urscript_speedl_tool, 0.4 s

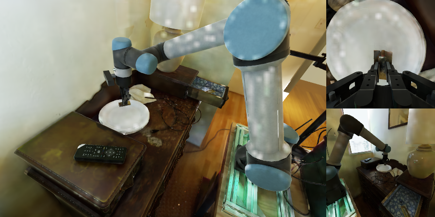R -136 514 641, 1 100 0, -46 0 89, 12. Camera 609, 8 64 76, 99 -12 0

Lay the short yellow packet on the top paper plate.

speedl(in_tool([0.001, 0.002, 0.136, 0.00, 0.00, 0.00]), a=5)
rq_move(254)
